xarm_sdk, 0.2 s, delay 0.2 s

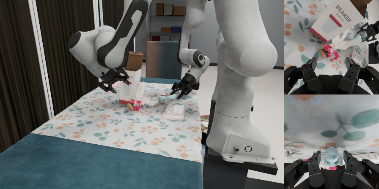R 280 -199 24, 43 70 -57, -85 53 0, 50. L 486 127 151, -19 -68 -71, -76 -35 54, 65. Camera 70 931 437, 33 -88 -34, -93 -36 0
right.set_servo_cartesian([280.3, -198.7, 23.9, -179.8, 55.1, -121.6])
right.set_gripper_position(495)
left.set_servo_cartesian([485.6, 127.4, 150.8, 142.7, -26.7, -46.5])
left.set_gripper_position(647)

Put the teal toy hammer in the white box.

right.set_servo_cartesian([281.0, -198.9, 22.8, -179.8, 55.1, -121.6])
right.set_gripper_position(497)
left.set_servo_cartesian([485.7, 127.4, 150.8, 142.7, -26.7, -46.4])
left.set_gripper_position(650)
